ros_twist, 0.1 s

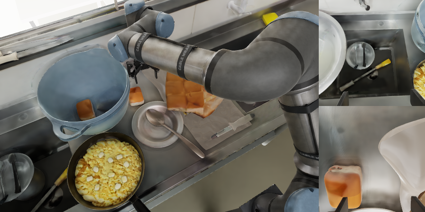R 678 -212 83, -30 6 -95, -17 -99 -1, 88. L 379 407 432, 47 -1 -88, -1 -100 1, 88. Camera 152 5 798, 46 -24 -86, -47 -88 0

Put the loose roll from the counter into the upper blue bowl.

right_twist: {linear: {x: -0.045, y: 0.010, z: 0.005}, angular: {x: 0.23, y: -0.11, z: -0.16}}
right_gripper: {position: 0.046}
left_twist: {linear: {x: 0.000, y: 0.000, z: 0.000}, angular: {x: 0.00, y: 0.00, z: 0.00}}
left_gripper: {position: 0.088}
